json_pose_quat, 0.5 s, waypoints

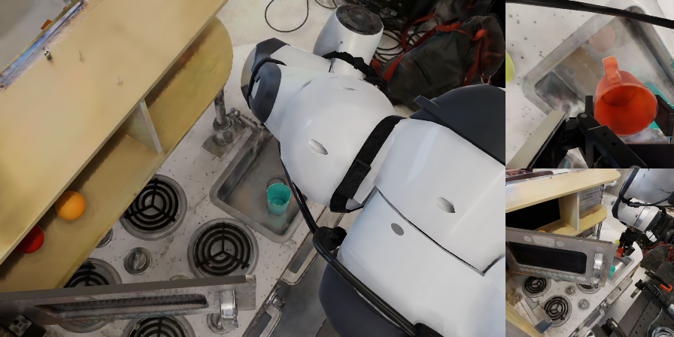R 555 -233 60, 9 12 -99, -79 61 1, 59. Camera 363 206 970, 23 -34 -91, -82 -57 0
{"arm": {"position": [0.555, -0.233, 0.060], "rotation": [0.067, -0.439, 0.896, 0.036], "gripper": 0.059}}

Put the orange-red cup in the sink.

{"arm": {"position": [0.567, -0.218, -0.003], "rotation": [0.065, -0.434, 0.898, 0.029], "gripper": 0.018}}
